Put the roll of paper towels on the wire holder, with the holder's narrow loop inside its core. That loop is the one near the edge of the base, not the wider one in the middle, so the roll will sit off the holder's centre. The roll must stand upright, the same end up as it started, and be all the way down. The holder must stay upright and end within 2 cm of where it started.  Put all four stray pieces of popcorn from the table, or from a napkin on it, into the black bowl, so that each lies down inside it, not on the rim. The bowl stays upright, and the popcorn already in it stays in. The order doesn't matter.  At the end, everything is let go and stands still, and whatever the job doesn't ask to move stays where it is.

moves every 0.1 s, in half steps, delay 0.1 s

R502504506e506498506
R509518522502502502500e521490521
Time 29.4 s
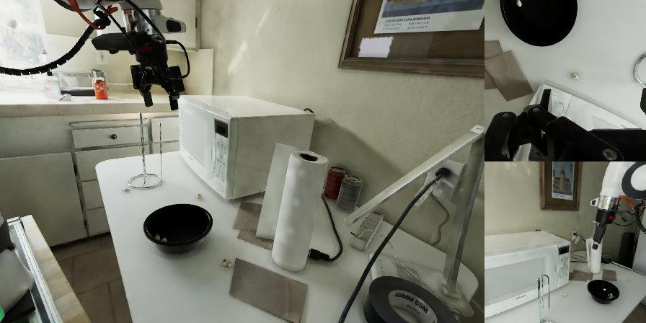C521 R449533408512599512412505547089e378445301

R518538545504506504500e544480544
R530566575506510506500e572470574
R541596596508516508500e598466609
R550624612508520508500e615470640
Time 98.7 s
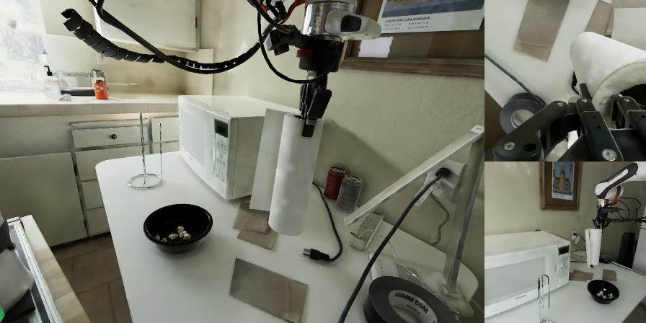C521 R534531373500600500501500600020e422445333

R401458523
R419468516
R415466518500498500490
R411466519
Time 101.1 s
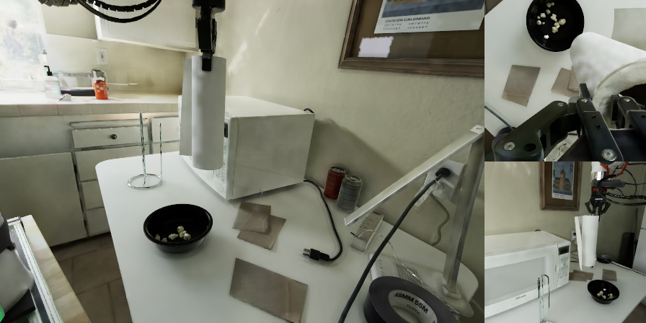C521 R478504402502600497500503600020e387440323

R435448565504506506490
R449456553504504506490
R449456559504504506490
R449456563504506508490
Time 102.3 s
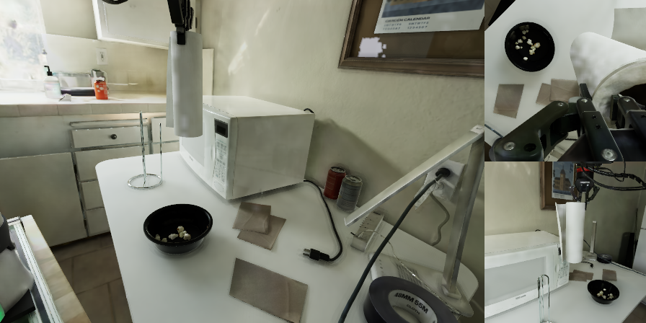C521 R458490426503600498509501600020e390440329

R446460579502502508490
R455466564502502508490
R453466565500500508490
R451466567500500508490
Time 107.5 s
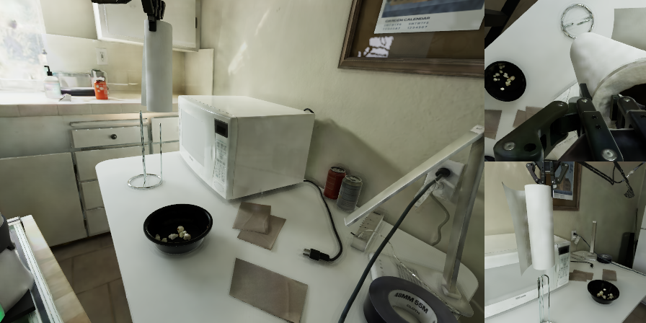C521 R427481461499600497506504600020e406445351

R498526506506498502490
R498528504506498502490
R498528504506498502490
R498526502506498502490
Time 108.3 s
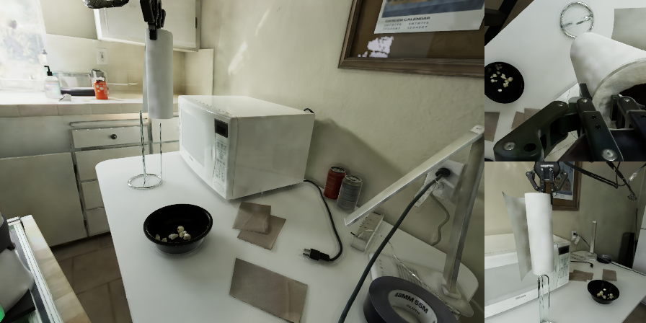C521 R427486461499600497507503600020e404444350

R498524502506498504490
R500526502506496504490
R500528504506496502490
R500528504506498502490
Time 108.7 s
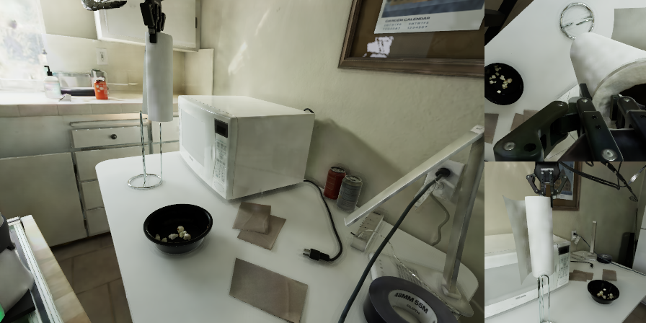C521 R427489461499600497507503600020e404444349

R498526502
R498526502506498502490
R498526502506498502490
R498526502506498504490
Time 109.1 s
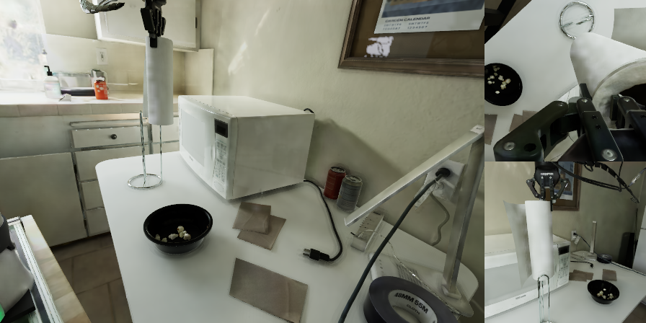C521 R427492461499600497506503600020e403444348

R498526502506498504490
R500526502506498504490
R500526502506498502490
R498526502506498502490
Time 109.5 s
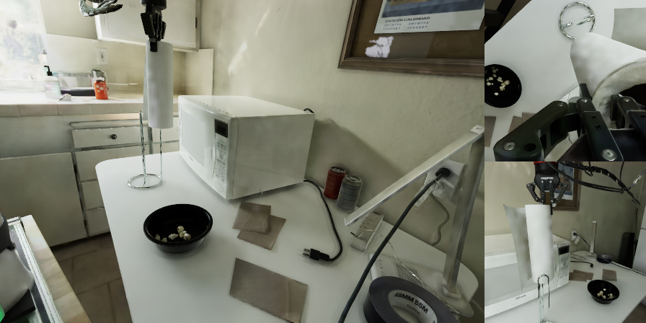C521 R427495461499600497507503600020e403444348

R498520502506498502490
R498514500506498502490
R498510502506498502490
R498506502506498504490
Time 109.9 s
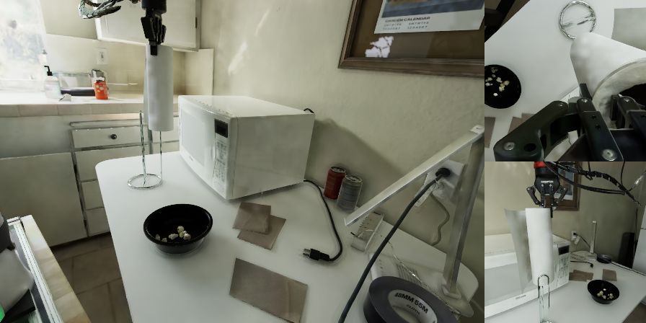C521 R427497461499600497507503600020e403443347

R498506502506498504490
R498506502506498504490
R500506502
hold
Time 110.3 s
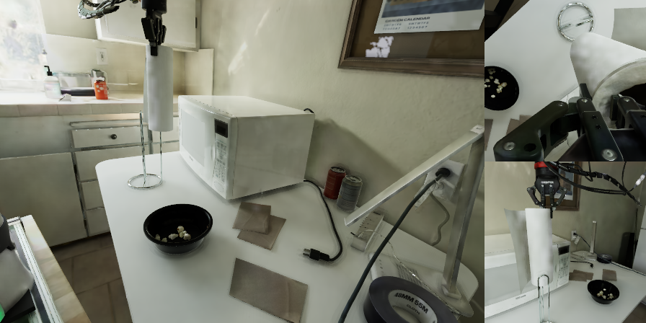C521 R427498462498600498506502600020e402443346

hold
R496500500
R496498502
hold
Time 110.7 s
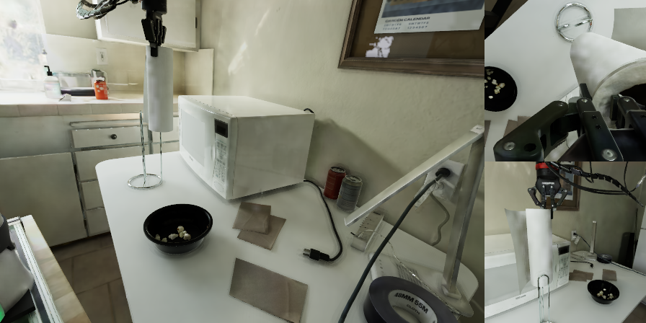C521 R427498461498600499506501600020e402443345

hold
hold
R498530502
R496560500
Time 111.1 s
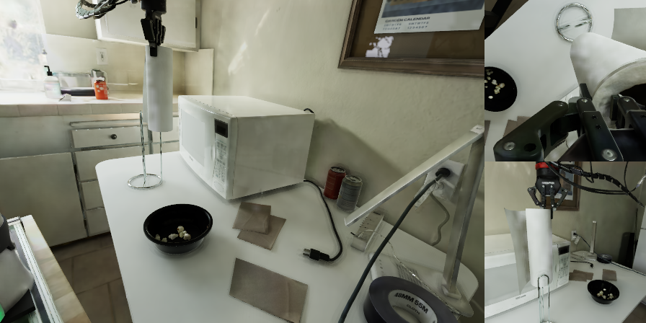C521 R427498461498600500506500600020e401443345

R492586498
R494572494
R493574490
R491576490
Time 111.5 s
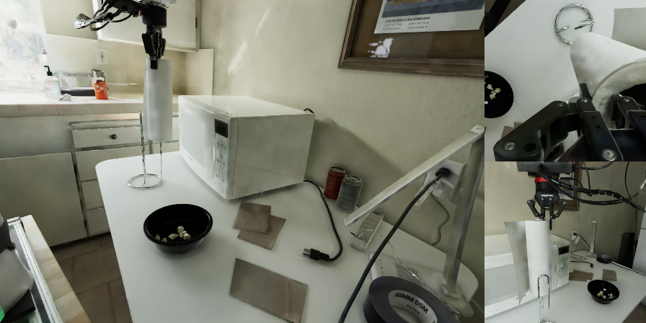C521 R426509462497600499506501600020e401443345

R489586491
R491566490
R489570491
R489574491
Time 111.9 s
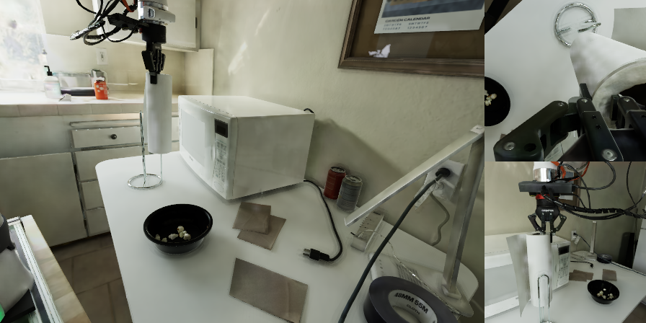C521 R425521462497600499505501600020e401443345

R488584493
R490566493
R488570495
R488574499
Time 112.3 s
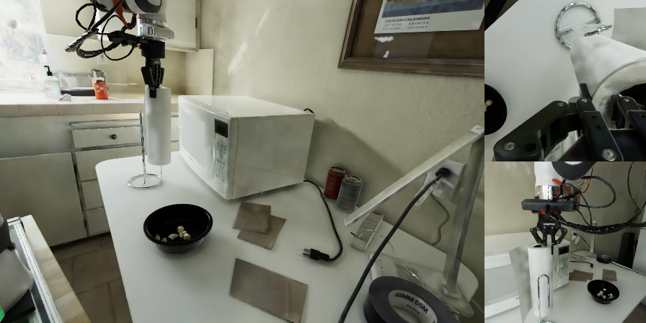C521 R424532461497600499505501600020e401443345

R488580501
R488570501
R490564505
R494554506
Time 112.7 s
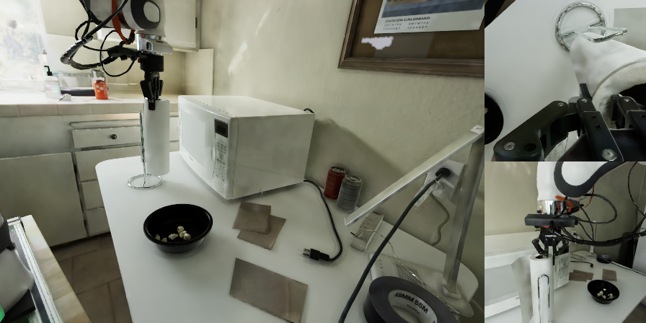C521 R423542459497600500505500600020e402443345

R496548508
R496540508
R496534508
R494530508
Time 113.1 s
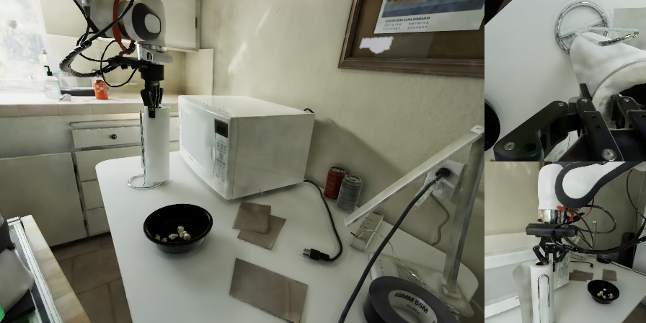C521 R423548459496600500505500600020e403443347

R494524508
R494522508
R494520508
R494516508498500496523
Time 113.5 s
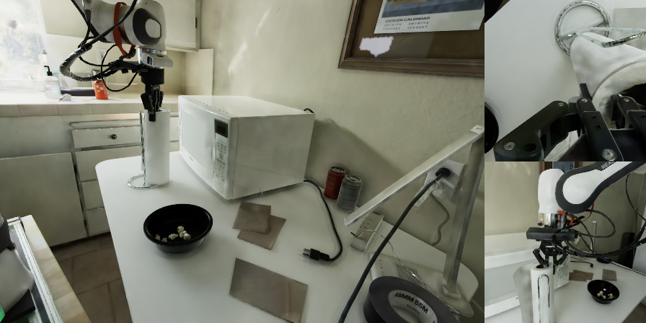C521 R423551459496600500505500600020e404444348

R494514508498500496523
R495514510498500496523
R495512510498500496514
R495512510498500496505
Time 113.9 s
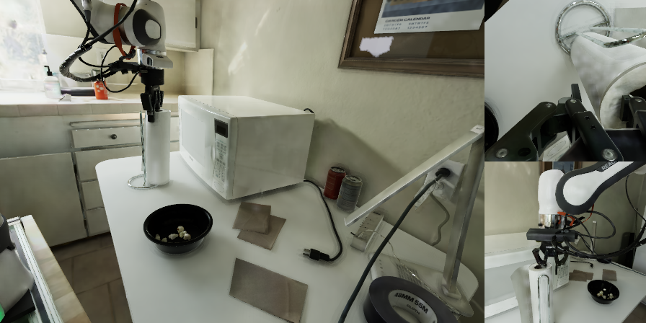C521 R423552459497600500505500600040e404444348

R495510510
R494508508
R496508506
R500508504
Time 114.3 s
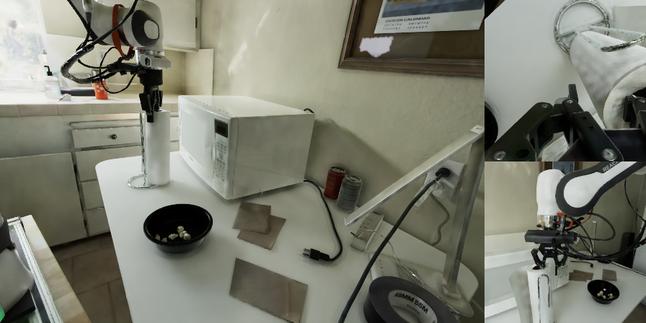C521 R423552460499600500505500600042e404444348

R500508502
hold
R502496504
R502494500
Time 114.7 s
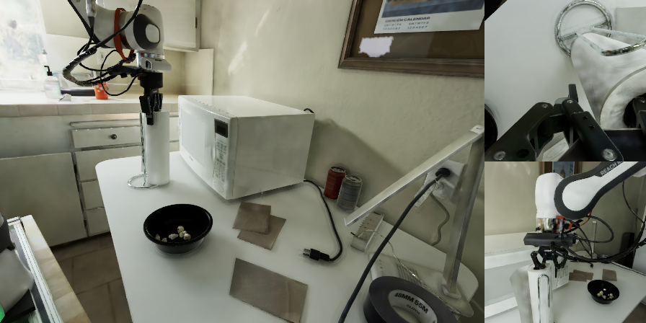C521 R422554460498600499505501600042e405444350

R502498494
R502500492
R500500492
R500500492
R500500492
R500500492
R500500492
R500500492
R500500492
R500500492
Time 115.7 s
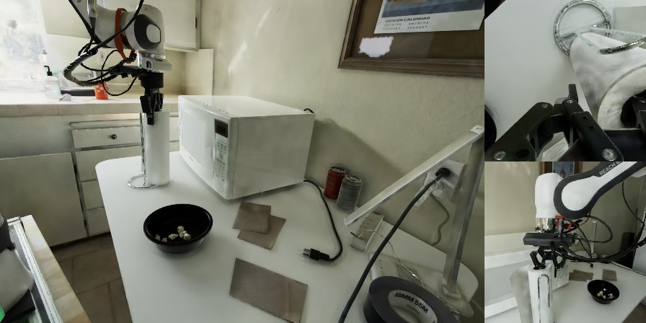C521 R423554460498600499505501600042e405445350

R500498494
R500496494
R500496496
R500496496
